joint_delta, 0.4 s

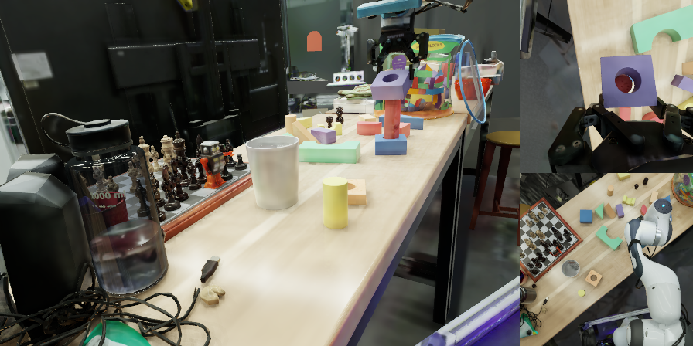R joints -7 -6 -11 -123 2 115 51, 484 -152 183, -3 7 -100, 95 32 0, 75. Camera -102 564 263, 84 -44 -32, -49 -86 -11

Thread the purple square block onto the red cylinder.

R495557467558573442428460
